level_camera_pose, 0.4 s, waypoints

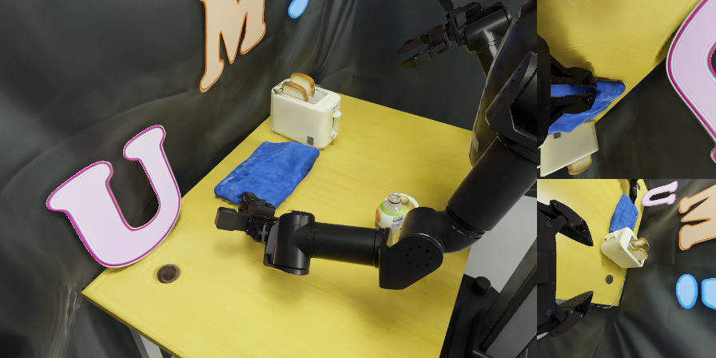R 425 626 1286, -82 57 11, 14 0 99, 92. L -75 834 841, -37 38 85, 29 -82 49, 9. Camera 874, 0 67 74, 100 0 0
R606657571418557511514500599092 L481709460463538585529418549009

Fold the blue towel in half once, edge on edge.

L478703455458549576537432564000
